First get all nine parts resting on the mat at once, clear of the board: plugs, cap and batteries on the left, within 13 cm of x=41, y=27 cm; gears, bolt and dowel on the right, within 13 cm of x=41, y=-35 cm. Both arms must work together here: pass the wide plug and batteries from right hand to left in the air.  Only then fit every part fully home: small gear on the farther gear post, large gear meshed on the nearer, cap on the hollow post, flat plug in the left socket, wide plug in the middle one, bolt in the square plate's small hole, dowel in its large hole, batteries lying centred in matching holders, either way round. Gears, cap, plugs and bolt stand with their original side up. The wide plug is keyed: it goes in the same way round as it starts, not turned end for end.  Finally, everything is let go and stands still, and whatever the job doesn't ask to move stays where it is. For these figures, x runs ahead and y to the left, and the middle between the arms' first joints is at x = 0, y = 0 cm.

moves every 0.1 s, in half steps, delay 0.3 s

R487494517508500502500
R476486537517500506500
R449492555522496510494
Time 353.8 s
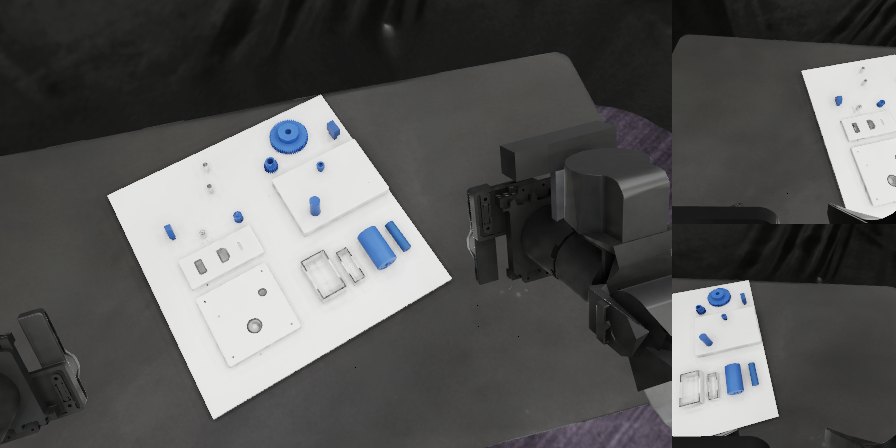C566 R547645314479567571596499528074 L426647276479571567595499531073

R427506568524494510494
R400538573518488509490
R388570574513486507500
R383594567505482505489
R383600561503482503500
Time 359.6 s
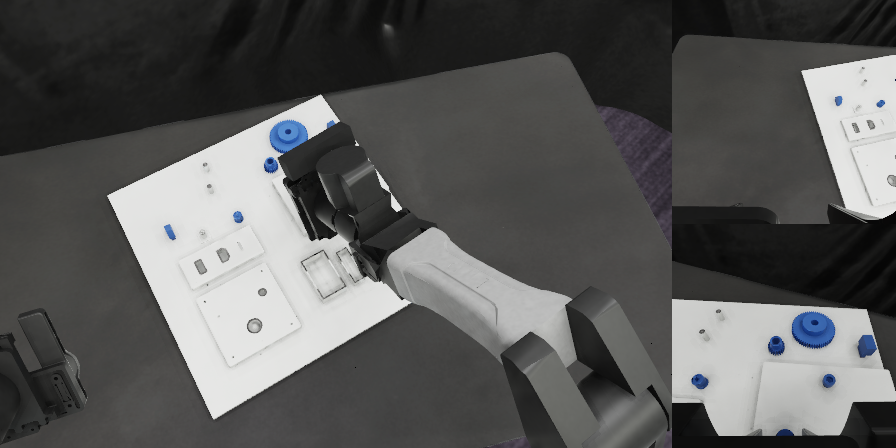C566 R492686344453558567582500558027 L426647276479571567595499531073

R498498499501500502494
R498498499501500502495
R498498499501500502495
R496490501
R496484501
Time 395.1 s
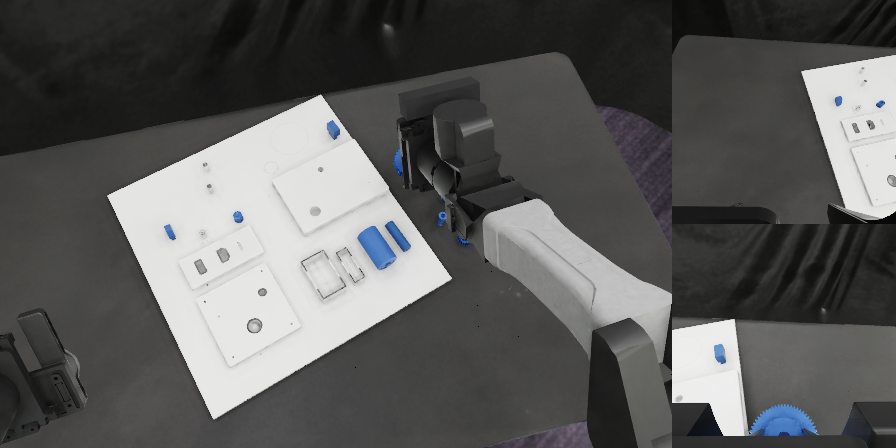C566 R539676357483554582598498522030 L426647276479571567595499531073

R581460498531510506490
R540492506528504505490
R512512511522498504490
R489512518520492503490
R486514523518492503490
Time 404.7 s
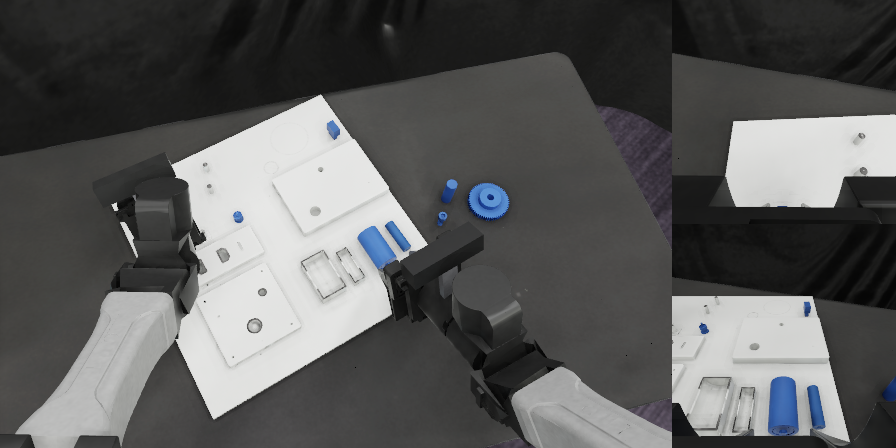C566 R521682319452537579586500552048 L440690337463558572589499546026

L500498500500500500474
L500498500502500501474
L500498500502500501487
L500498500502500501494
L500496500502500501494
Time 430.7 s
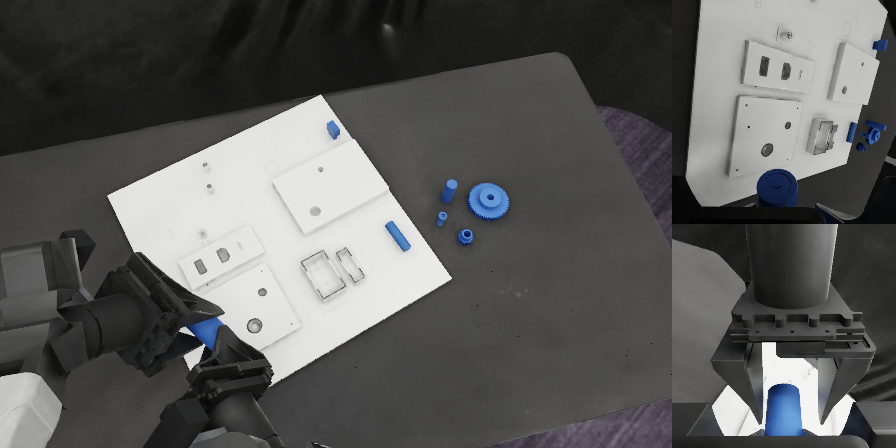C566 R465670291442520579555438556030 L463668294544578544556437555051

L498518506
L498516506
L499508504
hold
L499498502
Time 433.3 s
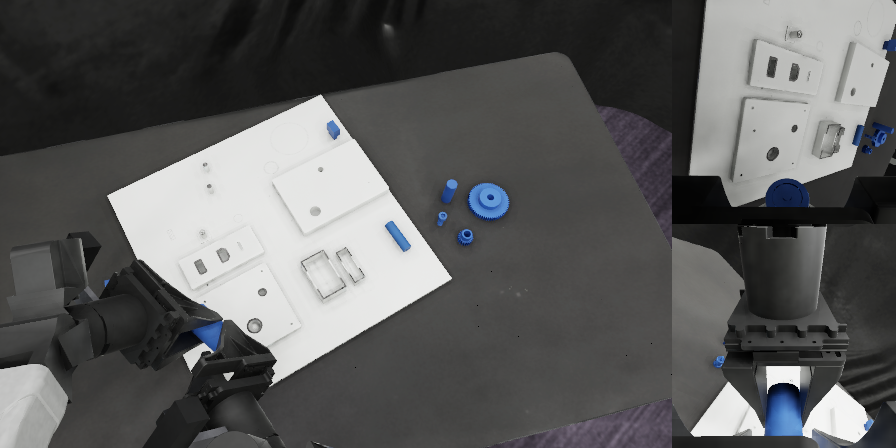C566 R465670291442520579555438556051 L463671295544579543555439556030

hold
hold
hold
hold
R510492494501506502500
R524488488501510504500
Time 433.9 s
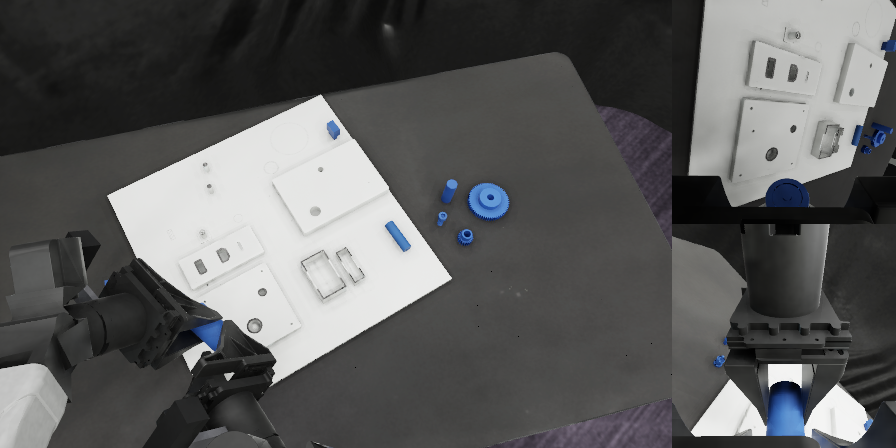C566 R465670291442520579555438556051 L463671295544579543555439556030

R534484463498506508500
R544478441494504509500
R555492446484496514500
R559508464475490518500
R574532509465490522493 L483508494501510511490
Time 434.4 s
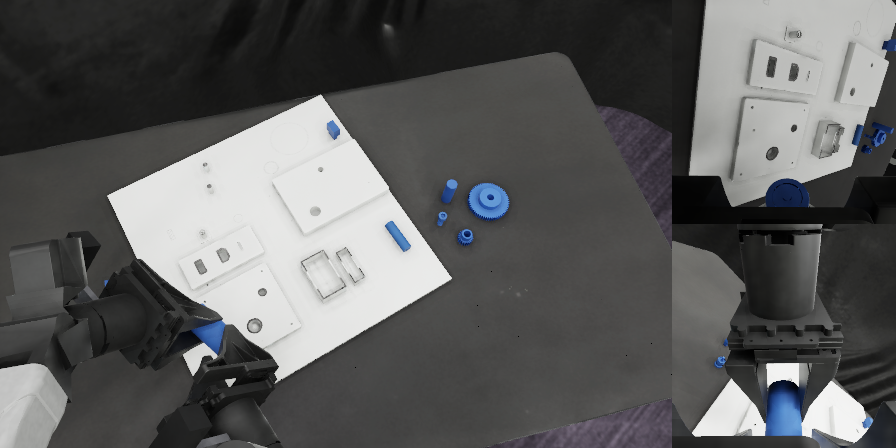C566 R467668286441519579556440557051 L463671294544579543555439556030

R580548542461490523493 L464516487503520521490
R591554565459494522495 L428526473495528534490
R591554565459494522500 L397540459486532544490
R588548560461492523493 L376546397452534541490
R585544555461492523500 L372546334420538537490
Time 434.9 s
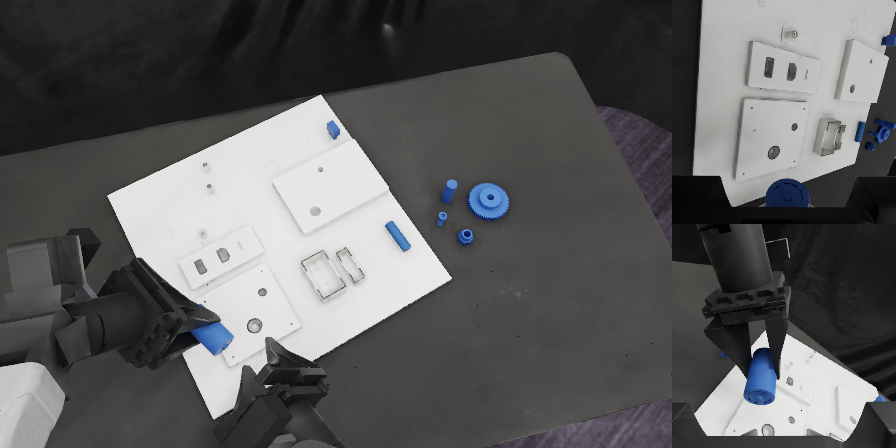C566 R483669290438524575563459566043 L461670294542581541563441551030

R588544558463494523494 L365540337416536538490
R589546556463494523500 L358532362426536539490
R595548562465500522494 L352528402444534541490
R601548565465504522500 L345526427454532542490
R596546568475512516500 L355534452466524537490
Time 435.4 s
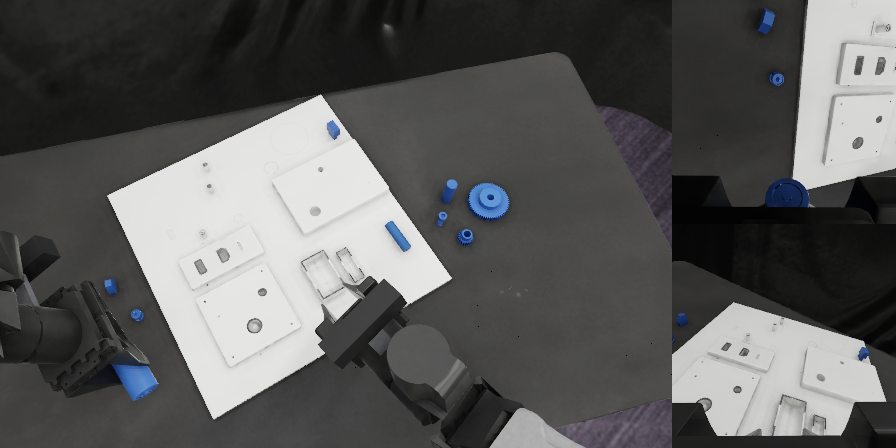C566 R508675311440530574574486566031 L433675277523597505582478552029

R590540575482518512500 L369544472475516533490
R558538554491516504500 L418562483483508516490
R535542534494512498500 L461574490491500504490
R511532513499506498500 L488572499
R506518510 L497570503499500498490
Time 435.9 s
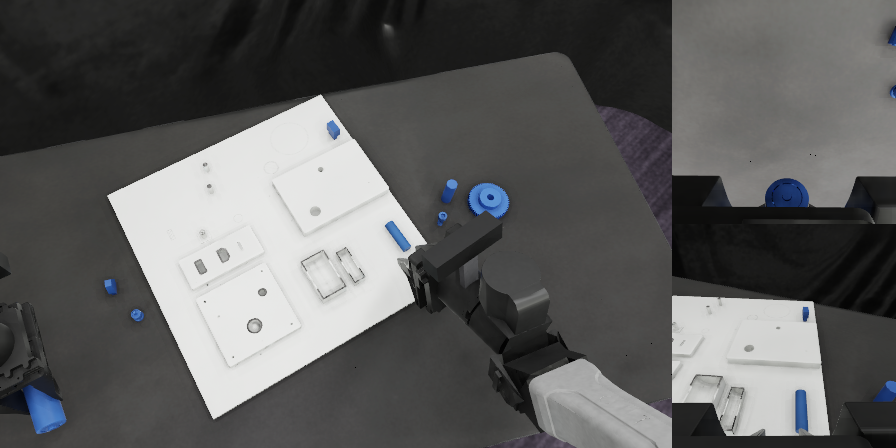C566 R529682324449537578583500555028 L411680271506599490588500547029

R503504511506504502500 L497556505
R503500511506504502500 L496544507
R504502509504504501500 L497534503
R506506508 L498532501
R504506507 L498532499
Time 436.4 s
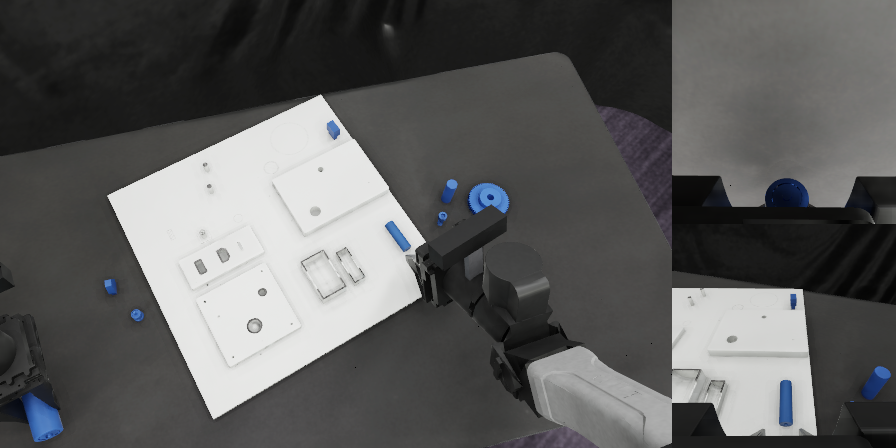C566 R529685325450539577584500554028 L410686271506599488588501548029

R503506503 L501530498
R504504501 L501526498
R504502499 L498518499
R503504497 L498508501
R503506497
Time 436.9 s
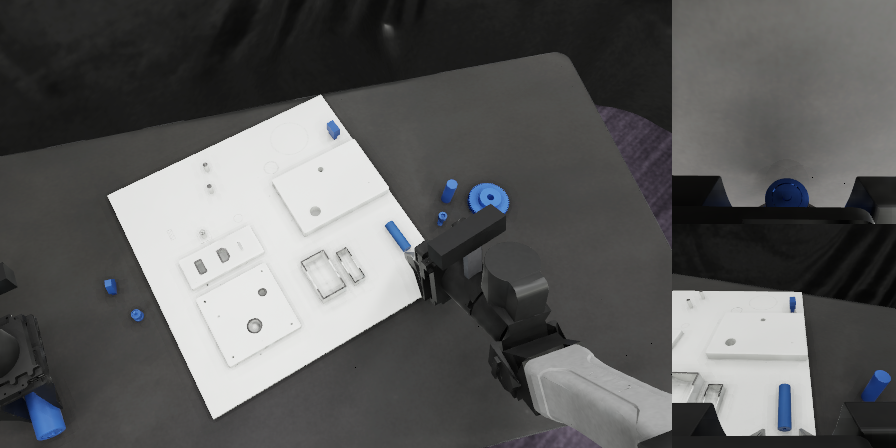C566 R529686326450537578584500554028 L410689271506599487588501548029

R503506497
R501506496
R501504496
R501504496
hold
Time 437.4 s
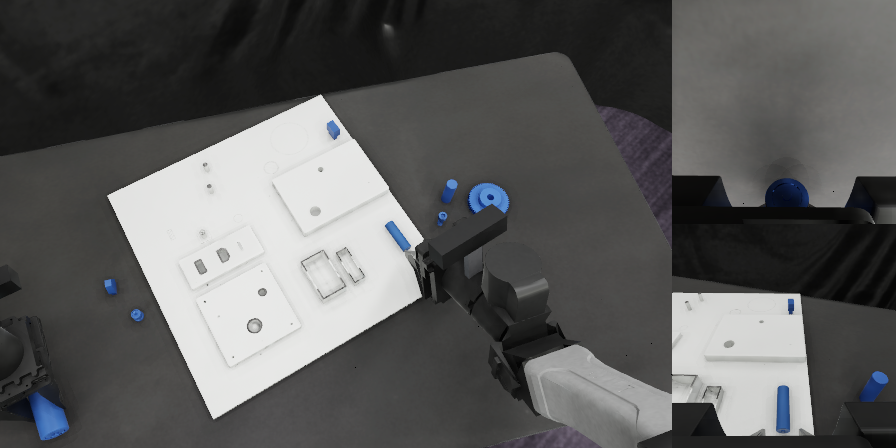C566 R529686326450537578584500554028 L410690272506599488588501548029

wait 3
R496502509502500501500 L500506500
R491502518 L500516500501498498490
R484506529 L500522500
R478500538 L499526504
R473488547512500503500 L498520506
R469478548515500504500 L500514508
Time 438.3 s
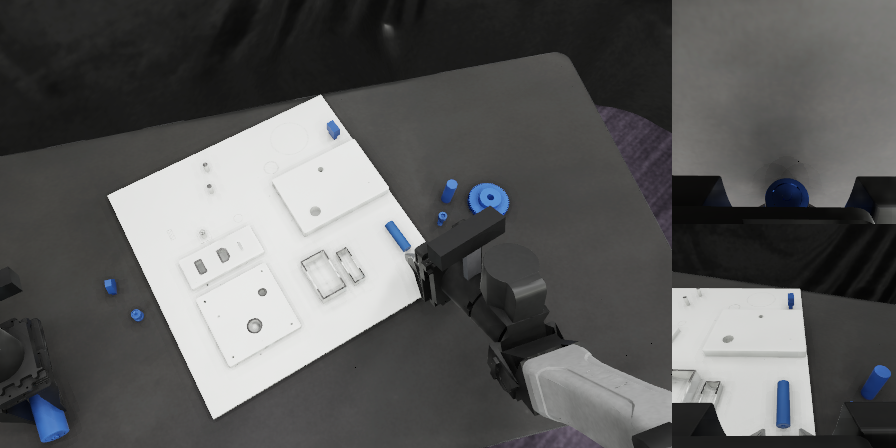C566 R529690326451541577585501553028 L410692270507599487588500548029

R473474539515498504500 L500510508
R477476531513498505500 L500508508
R480480528511498505500 L500508506
R481480526511498505500 L500506506
R481484524510498503500 L501504504
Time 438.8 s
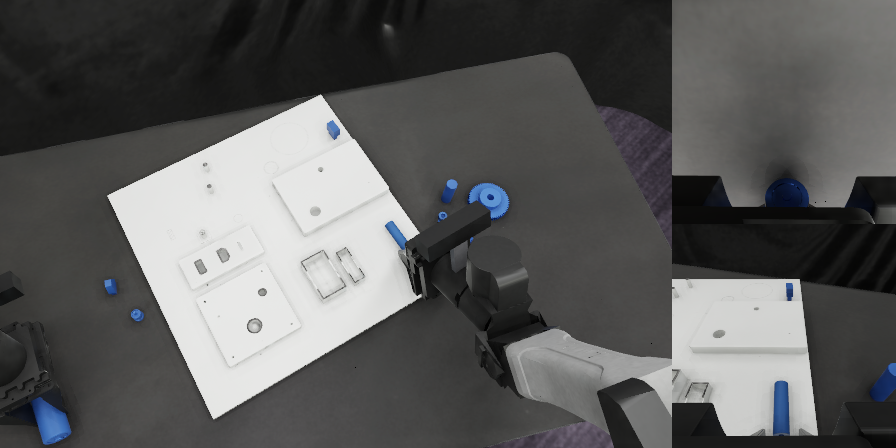C566 R527693330452540578585500553028 L410694271506599487588500548029

R482484522510498503500
R482488520508498502500
R485494517506498502500
R486496515
R486494513
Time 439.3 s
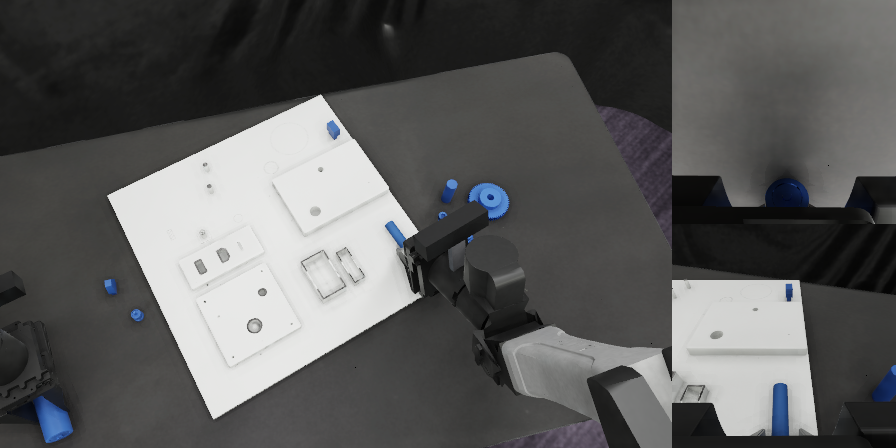C566 R527694331452540578585500553028 L410694271507599488588500548029

R487494511
R487494511
R487496511
R487496511
R490496508
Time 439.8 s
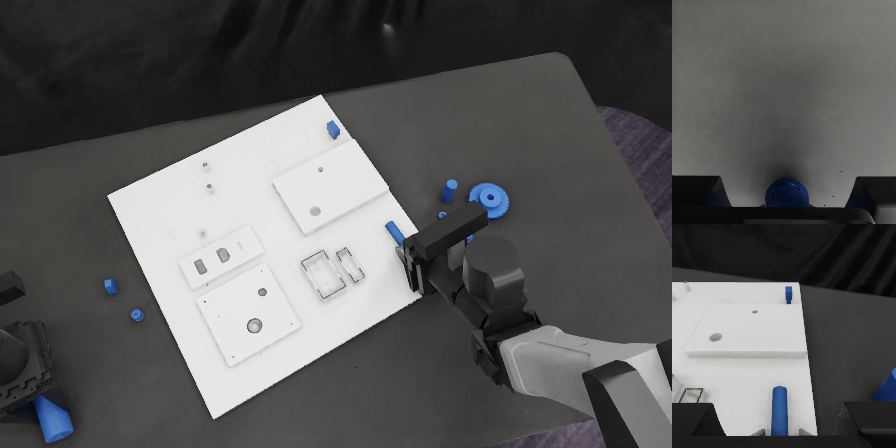C566 R527694331451539578585500553028 L410694271507599488588500548029

R490494506
R493496504
R495496505
R499496504
R499496502
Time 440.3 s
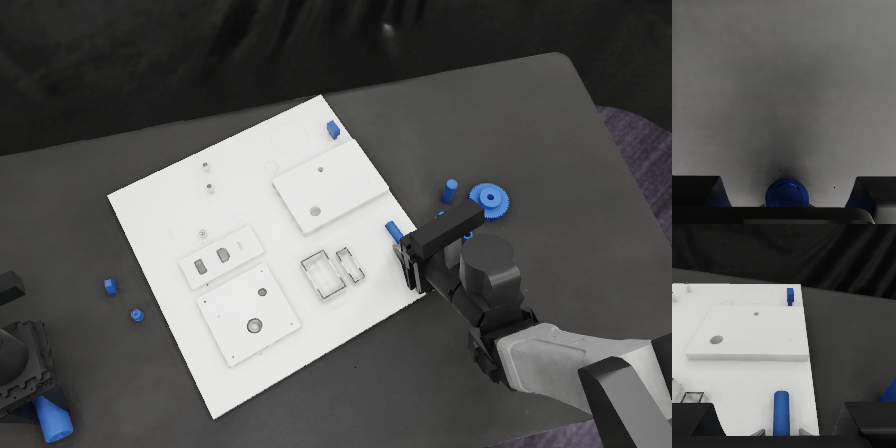C566 R525694332451538578585500553028 L410694271507599488588500548029

hold
hold
hold
R500498500500500500478 L500498500499500502520
R500498500500500500478 L500498500499500502519
R500498500500500500490 L500498500500500500515
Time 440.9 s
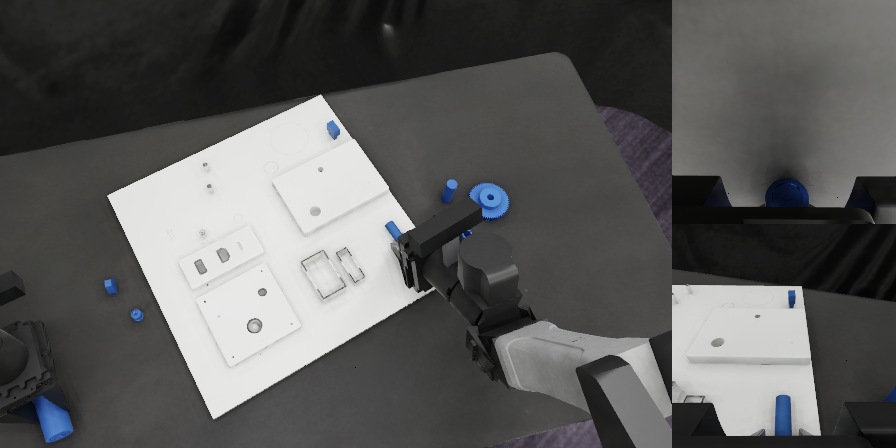C566 R525693333451538578585500553028 L410694271507599488588500548029

R500498500500500500495
R500500500500500500495
R500498500500500500495
hold
hold
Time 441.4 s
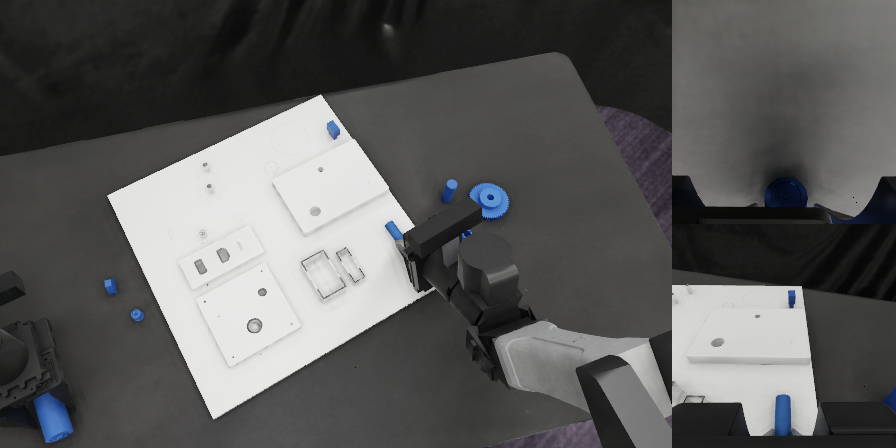C566 R525693333451538578585500553012 L410694271507599488588500548048

R500486500
R501472498
R502454499 L507480487492500498500
R504436499502502499490 L515460473487500495500
R511422505508508494490 L515442473487500493500
R519420507509514488490 L516430471487500493500
R497428487518516478490 L519422476491498494500
R477436469525516467490 L522418481494496492500
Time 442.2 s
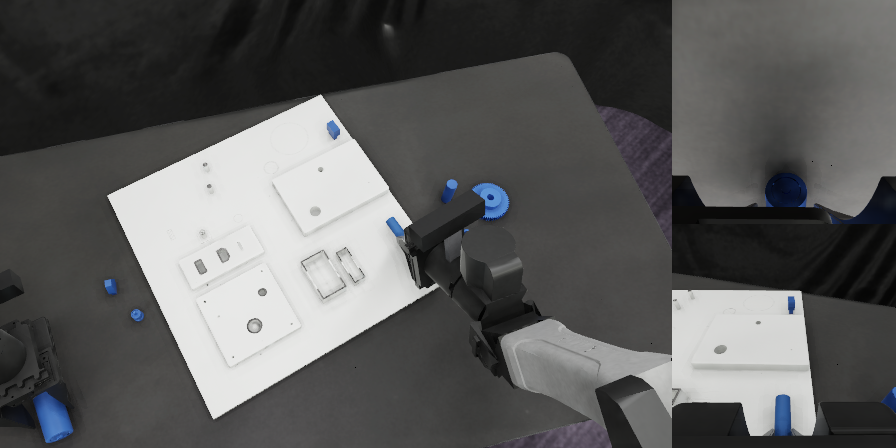C566 R525686333452537579585499552012 L410692270508599486588500548048

R438448445533508461490 L537414508510488486500
R423458432537506460490 L553410536523478481500
R417472423536502458490 L601404557536466464500
R415478420535500460490 L643392568546456452500
R413476422537496460490 L671382565545454446492
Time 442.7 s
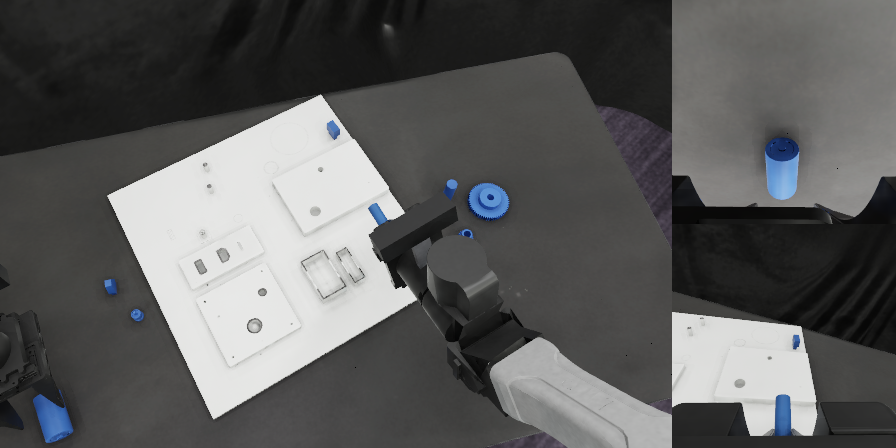C566 R512673326457530585584479550012 L412681272514598487585495552048

R406478426537494462490 L679382559545454446492
R392478429536490464490 L652390597563460455500
R382472428535488468490 L624398636584462464500
R383468432532484481490 L607412623581470476494
R386468437527482492490 L600422592569480481494
